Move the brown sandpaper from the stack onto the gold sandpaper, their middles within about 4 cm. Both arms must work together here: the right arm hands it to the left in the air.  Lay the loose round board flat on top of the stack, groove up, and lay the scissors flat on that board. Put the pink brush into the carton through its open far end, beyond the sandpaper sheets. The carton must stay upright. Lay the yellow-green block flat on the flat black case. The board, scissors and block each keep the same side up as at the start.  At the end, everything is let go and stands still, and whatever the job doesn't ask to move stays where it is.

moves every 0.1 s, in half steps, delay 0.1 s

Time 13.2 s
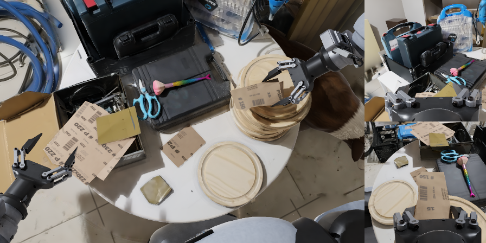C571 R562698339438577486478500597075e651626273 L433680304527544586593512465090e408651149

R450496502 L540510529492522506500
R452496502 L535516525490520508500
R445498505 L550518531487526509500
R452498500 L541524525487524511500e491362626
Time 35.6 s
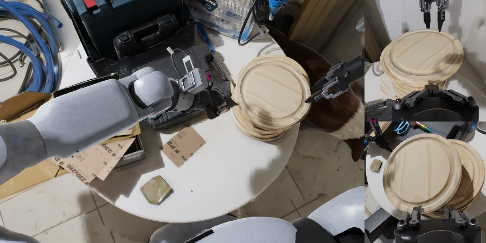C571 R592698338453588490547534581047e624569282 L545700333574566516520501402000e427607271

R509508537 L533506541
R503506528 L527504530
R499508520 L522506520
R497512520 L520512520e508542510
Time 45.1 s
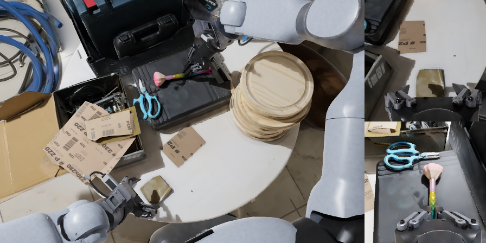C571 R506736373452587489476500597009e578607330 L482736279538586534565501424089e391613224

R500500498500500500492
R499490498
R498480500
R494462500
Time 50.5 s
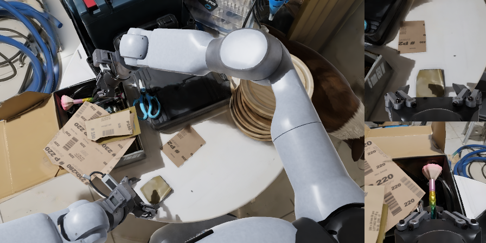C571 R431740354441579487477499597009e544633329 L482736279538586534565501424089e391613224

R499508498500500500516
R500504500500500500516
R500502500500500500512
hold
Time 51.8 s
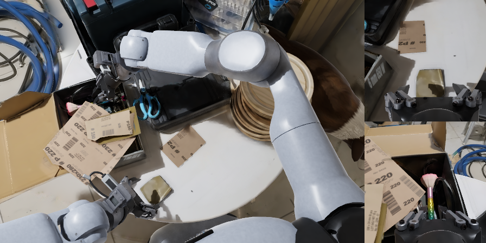C571 R431741353441579486477500597023e544633329 L482736279538586534565501424089e391613224

R511432507
R513412505
R516412502500508500500
R519422497498512500500e558458509
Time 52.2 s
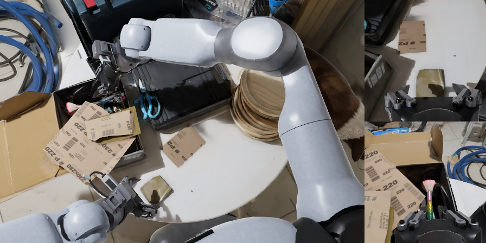C571 R434728355441580488479500598023e550625330 L482736279538586534565501424089e391613224

R525448490497520497506e560474509
R525466492497528497506
R529482483495530495507
R531490483495534495500
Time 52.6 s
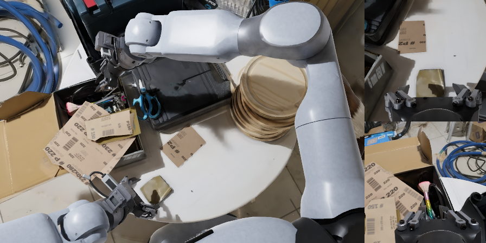C571 R440720355442581497497502600029e560619332 L482736279538586534565501424089e391613224

R531492483495534495506
R531492483493534494500e519468497
R531494485493534494505e509460496
R535494492498534491500
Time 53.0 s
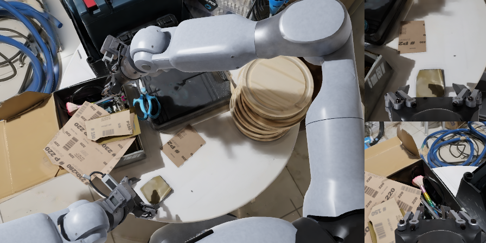C571 R447719353446584509525506597035e567616332 L482736279538586534565501424089e391613224

R536496489496534493505
R533494486495534495500
R530492489497534495506e497468495
R530492487496534493500e491462494
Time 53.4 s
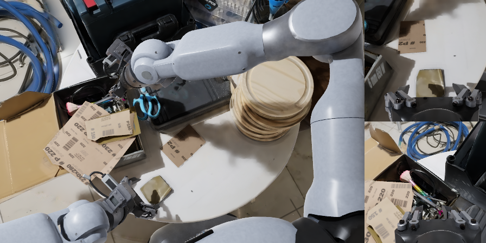C571 R454719352455587520551507586041e570613332 L482736279538586534565501424089e391613224

R535492492498534491505
R533494492496534493500
R530496489495534495500
R529496493497534495500
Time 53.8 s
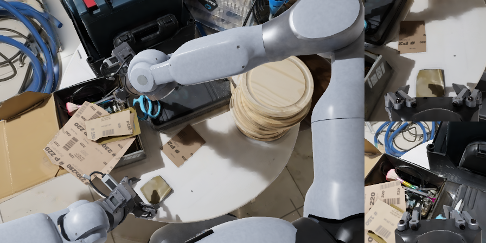C571 R462718351467590528573506569046e568609331 L482736279538586534565501424089e391613224

R530502487496534493500
R530504489496534493500
R525508490495532495500e506546508
R525510492497530495500e512560509
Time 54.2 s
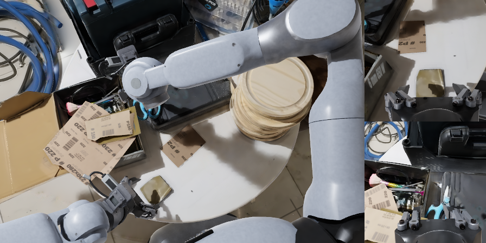C571 R469719350480592533588503547046e567610331 L482736279538586534565501424089e391613224

R517510490496522499500
R510502492496516499500
R514502495497516497500e509540504
R511502497499514498500e512552503
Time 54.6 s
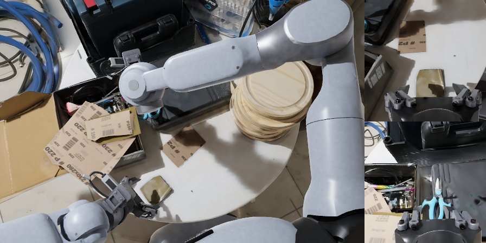C571 R473720348488593533595501532046e568618332 L482736279538586534565501424089e391613224

R510506494496514499500
R504500499498508500500
R506500501500508500500e506526500
R509502498498512500500e504532499
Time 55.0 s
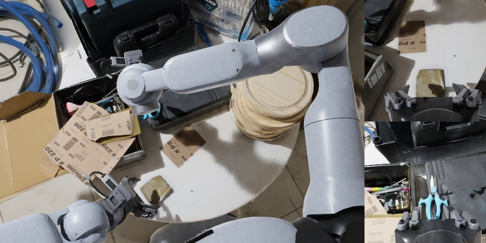C571 R475721348492594533597500524046e568624333 L482736279538586534565501424089e391613224

R507504496498510500500
hold
hold
hold
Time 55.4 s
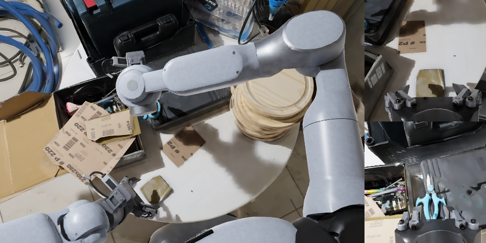C571 R477722347494594533598499519046e569627333 L482736279538586534565501424089e391613224

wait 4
R498508510 L503510503
R495518521 L505522505500498500500
R494532533500502500500 L506534508
R495540542 L508542508498498500500
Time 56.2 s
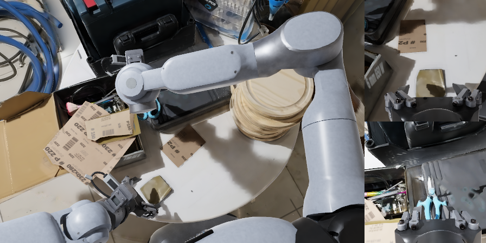C571 R475724350494594533598500519046e568629333 L483739280538586534566501425089e392615227

R496546540498504500500 L508544508
R497546536e488532497 L508546508500498502500
R498538522e492528498 L505538505
R499530510 L504528501
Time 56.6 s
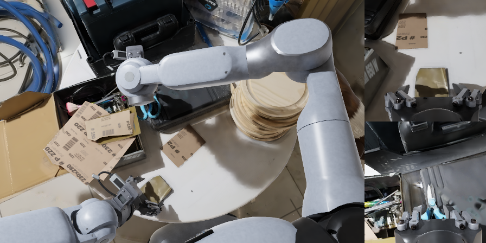C571 R474731357494594533598500518046e566633332 L484747281537586534567501426089e394621233

R497520505 L501518502
R501516502 L501512502
R502510500 L501506502
R500504500
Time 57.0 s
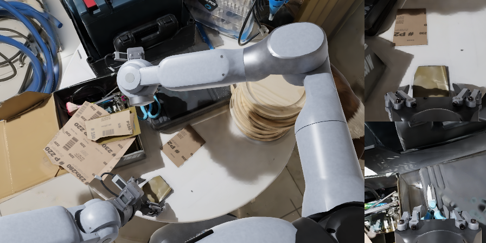C571 R474736359494594533599500517046e565636332 L485751281537587534567501426089e394624235

R500502500500500500460 L501500502500500498460
R500502500500500500460 L501500502500500498460
R500502500500500500466 L500502500500500500460
R500502500500500500484 L500500500500500500460
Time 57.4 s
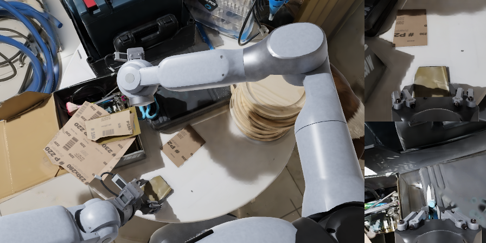C571 R474736359494594533599500517017e565636332 L485751282537586534567501426072e394624235

R500502500500500500484 L500500500500500500460
R500502500500500500484 L498500500500500500460
R508496502 L500494500
R515492506 L502486500
